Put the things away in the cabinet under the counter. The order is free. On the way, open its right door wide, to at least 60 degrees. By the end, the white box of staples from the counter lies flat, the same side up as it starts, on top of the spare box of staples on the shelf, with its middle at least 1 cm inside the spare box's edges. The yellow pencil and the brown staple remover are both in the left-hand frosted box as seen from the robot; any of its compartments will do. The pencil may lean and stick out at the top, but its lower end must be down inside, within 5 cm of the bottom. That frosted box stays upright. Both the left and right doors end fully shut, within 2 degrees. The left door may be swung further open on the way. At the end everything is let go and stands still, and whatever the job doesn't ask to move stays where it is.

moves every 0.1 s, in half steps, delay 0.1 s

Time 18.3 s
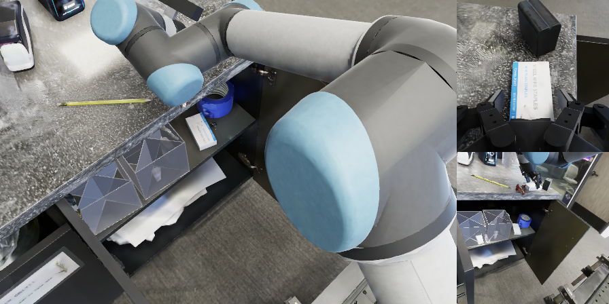C559 R488675419540577551579500439071

hold
R498500500500500500460
R498498500500500500460
R500492498500500500460
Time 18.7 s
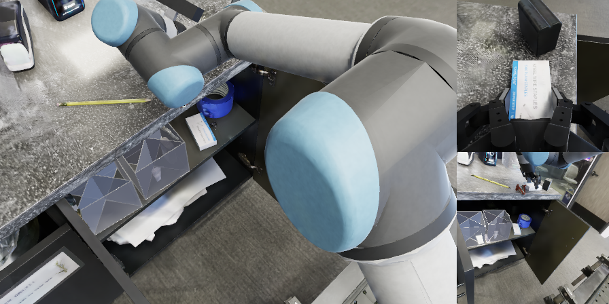C559 R488675419539577551579500439051

R500484498500500500460
R511470487500496500490
R521456477500492500490
R547450453500480502490
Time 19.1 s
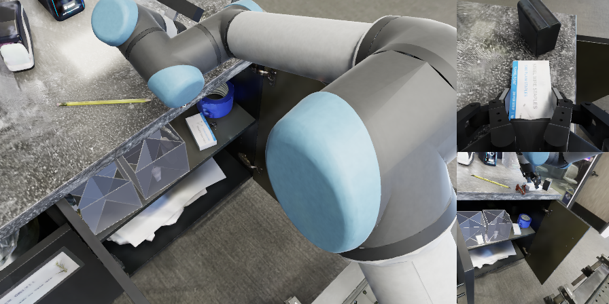C559 R489675418539577551580499440051

R570448432502470502490
R599456404502458502490
R621466383502448502490
R631480372502440502490
